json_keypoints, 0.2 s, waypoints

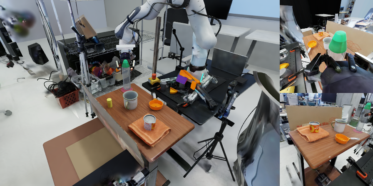R 533 -202 158, 46 78 -42, 86 -50 0, 59. Camera 1000 608 642, -48 -66 -58, -81 59 0
{"arm": {"points": [478.0, -295.7, 209.1, 498.4, -181.9, 158.1, 567.0, -221.7, 158.4]}}

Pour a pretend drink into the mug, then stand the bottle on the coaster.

{"arm": {"points": [478.9, -293.4, 201.1, 516.8, -190.2, 149.2, 551.1, -210.4, 149.3]}}
